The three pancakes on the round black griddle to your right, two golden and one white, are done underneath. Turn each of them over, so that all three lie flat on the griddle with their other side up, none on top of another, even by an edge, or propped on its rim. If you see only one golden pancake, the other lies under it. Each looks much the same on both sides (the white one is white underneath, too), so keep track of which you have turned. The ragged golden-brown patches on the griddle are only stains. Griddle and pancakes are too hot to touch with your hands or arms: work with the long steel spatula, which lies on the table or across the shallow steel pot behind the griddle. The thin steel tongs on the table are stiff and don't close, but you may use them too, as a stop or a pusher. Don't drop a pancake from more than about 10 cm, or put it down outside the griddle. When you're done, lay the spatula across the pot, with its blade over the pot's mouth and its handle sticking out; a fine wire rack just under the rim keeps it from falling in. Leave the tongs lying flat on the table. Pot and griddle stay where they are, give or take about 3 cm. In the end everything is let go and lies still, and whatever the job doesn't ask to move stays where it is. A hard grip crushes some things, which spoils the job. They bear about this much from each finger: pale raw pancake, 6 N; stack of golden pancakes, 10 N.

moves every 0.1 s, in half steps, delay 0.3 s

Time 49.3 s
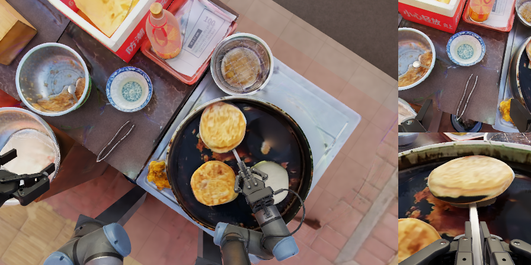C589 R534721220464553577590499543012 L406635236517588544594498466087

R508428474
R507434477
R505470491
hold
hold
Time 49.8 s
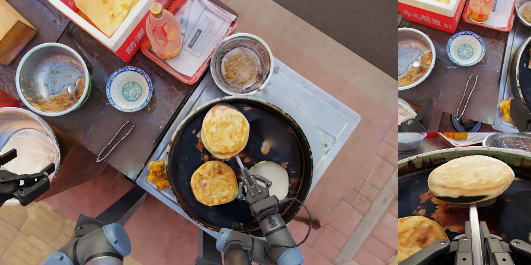C589 R535714216464552578591499543012 L406635236517588544594498466087

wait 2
R504500499
R515502494498498498490
R532506487495498495490
R549508478493496493490
R560508472493496491490
R567504463491494493490
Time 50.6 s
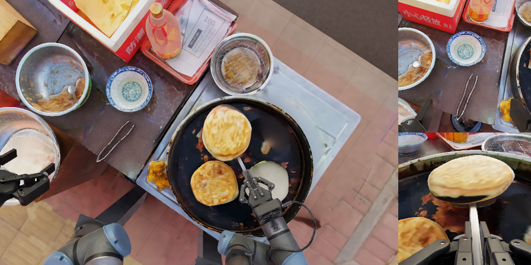C589 R538713214464553576590499543012 L406635236517588544594498466087

R572500454491494493490
R573496446491494495490
R570492443493494497490
R564486440496494499490
R558480441498494500490
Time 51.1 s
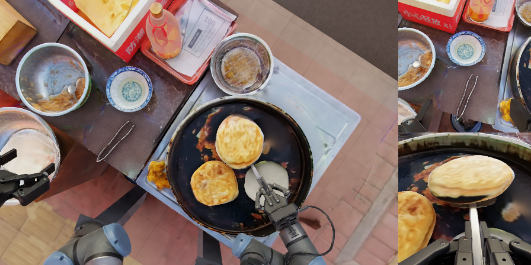C589 R551714207464560572588497547012 L406635236517588544594498466087

R548478444
R539480451502496502490
R528484461
R518488475
R507492491
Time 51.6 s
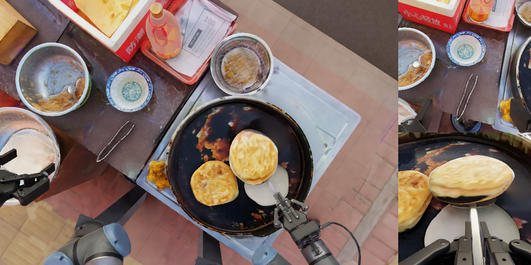C589 R564711194461562568586498550012 L406635236517588544594498466087

R502496498
hold
hold
hold
R505498491496500499490
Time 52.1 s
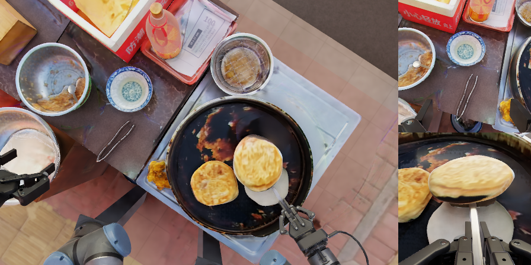C589 R568710189461561568586498551012 L406635236517588544594498466087

R511498480491500497490
R518498471489500494490
R520498471489502494490
R520498471489502494490
R518498471489502494490
R516498471491500493490
R506470487482500489490
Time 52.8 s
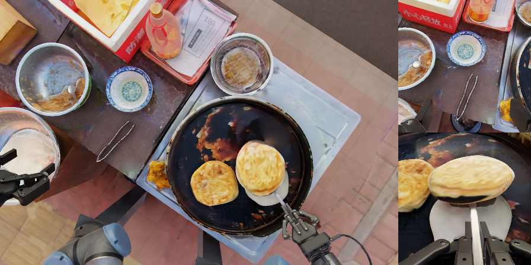C589 R571709184463568564586499551012 L406635236517588544594498466087

R496444503473502484490
R488420514469502481490
R489422510469502481490
R492426503475502484490
R496432499477502485490
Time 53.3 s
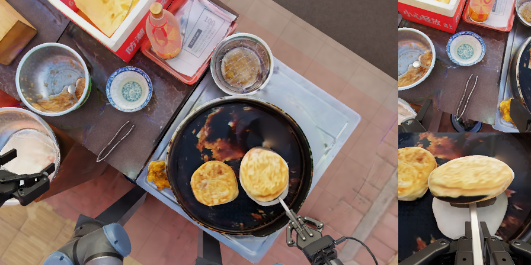C589 R572703181469578554586499550012 L406635236517588544594498466087

R499440494489500492490
R499440496493500497490
R493448505
R486452516
R477460532
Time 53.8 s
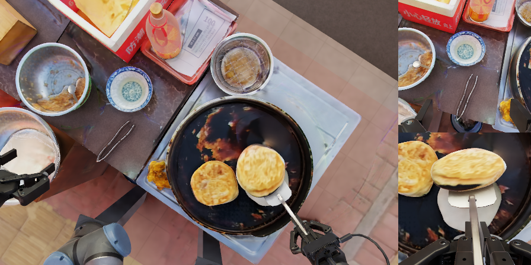C589 R571687182479589541587498550012 L406635236517588544594498466087

R474462538
R464456554
R457450563
R452444570
R452446568
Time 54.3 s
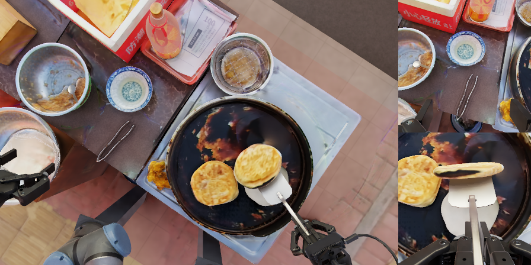C589 R567677187479589541587498549012 L406635236517588544594498466087

R464468552
R474490538
R484506529
R484504529
R484504529
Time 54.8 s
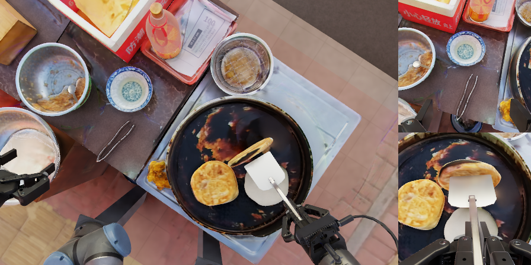C589 R557667201479589541587498549012 L406635236517588544594498466087

R482504529
R486504524
R486504524
R486506526
R484506529
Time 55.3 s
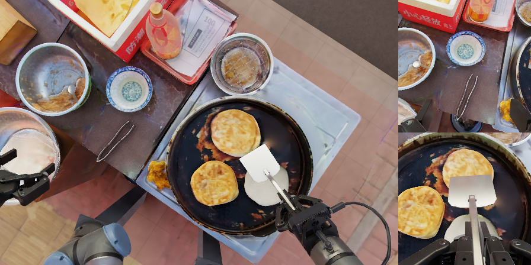C589 R553667207479589540587498549012 L406635236517588544594498466087

R486508526
R485506523
R487506522
R489504520
R491506518
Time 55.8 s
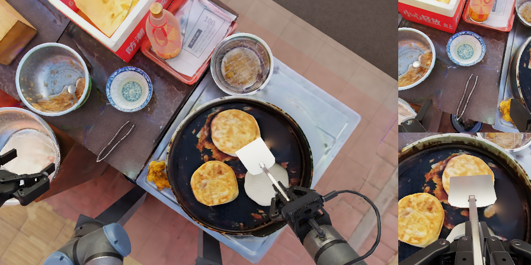C589 R550669213479589540587498549012 L406635236517588544594498466087

R485478521
R480452527
R485456521
R493482509
R500504498
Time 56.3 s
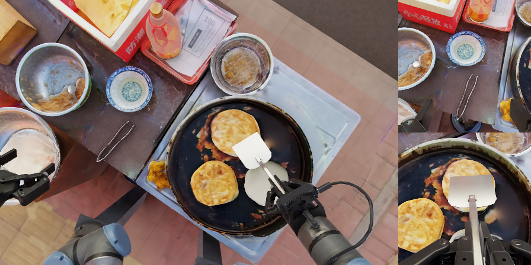C589 R547667217479589541587498549012 L406635236517588544594498466087

hold
hold
hold
hold
R501500508500498500490
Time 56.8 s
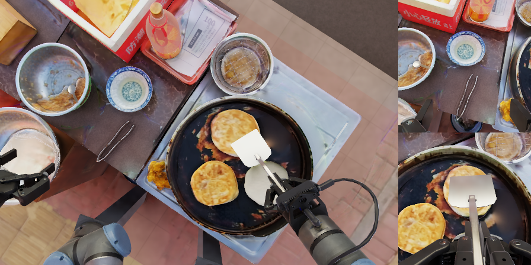C589 R546663219479589540587498549012 L406635236517588544594498466087

R500498528500492502490
R499494561501486504490
R500494591499478508490
R500500619500474510490
R504510641500468514490
R506524659502466516490
R512540670505464519490
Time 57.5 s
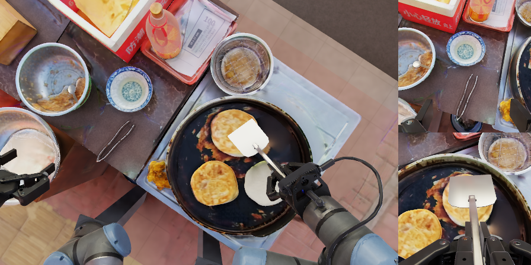C589 R546662233471588537580502560012 L406635236517588544594498466087

R515560674507464521490
R518576671510464523490
R521592661512466522490
R523602648514470522490
R524610630515474520490
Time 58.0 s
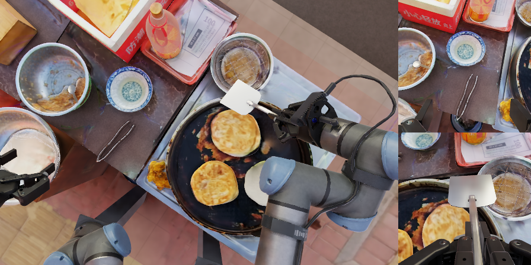C589 R547670267451582530562508578012 L406635236517588544594498466087

R523610612515476520490
R520604590515480518490
R517590568513486516490
R513572547510490513490
R510546527505494507490
